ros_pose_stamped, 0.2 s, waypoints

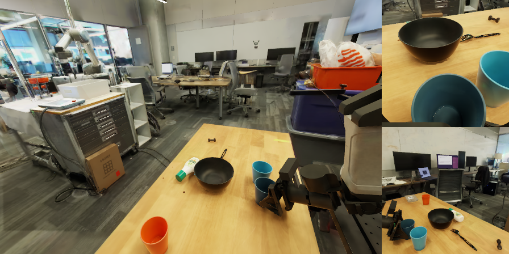R 388 -31 25, 85 -31 -43, -34 -94 0, 70. Camera 445 433 519, 41 -81 -43, -90 -42 -6
pose: {position: {x: 0.3875, y: -0.0310, z: 0.0253}, orientation: {x: 0.834, y: -0.146, z: 0.524, w: 0.093}}
gripper: {position: 0.0699}

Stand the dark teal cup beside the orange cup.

pose: {position: {x: 0.3875, y: -0.0308, z: 0.0260}, orientation: {x: 0.831, y: -0.147, z: 0.528, w: 0.092}}
gripper: {position: 0.0587}
